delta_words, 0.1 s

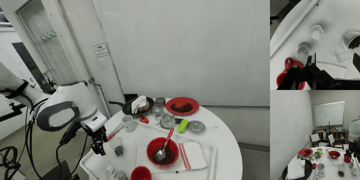R -250 414 366, 0 100 3, -9 -2 100, 65. Camera 597, -10 39 91, 97 24 0

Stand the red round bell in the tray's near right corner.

R right 42 up 13 away 70 tipnear 1 ccw 18 close 7
